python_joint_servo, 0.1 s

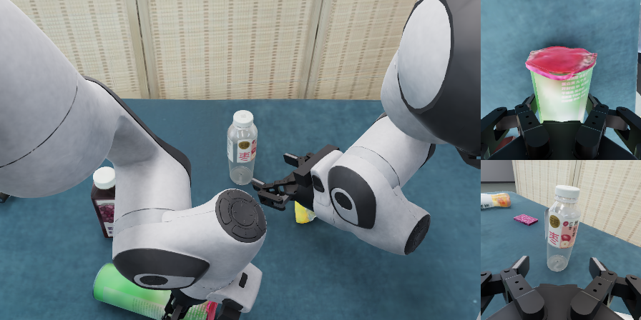R joints -5 22 5 -141 135 126 141, 560 -138 96, 73 58 -37, 64 -76 9, 85. L joints 0 13 -37 -152 52 145 -19, 307 45 38, 12 32 -94, -94 34 0, 66. Camera -39 -33 765, 68 -5 -73, -4 -100 3
right.servo_j([-0.088, 0.377, 0.086, -2.456, 2.363, 2.200, 2.468])
right.gripper.move(0.085)
left.servo_j([0.001, 0.225, -0.646, -2.650, 0.901, 2.527, -0.330])
left.gripper.move(0.066)

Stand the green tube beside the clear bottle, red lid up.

right.servo_j([-0.094, 0.432, 0.102, -2.392, 2.385, 2.193, 2.561])
left.servo_j([0.000, 0.243, -0.641, -2.637, 0.899, 2.520, -0.331])
left.gripper.move(0.026)
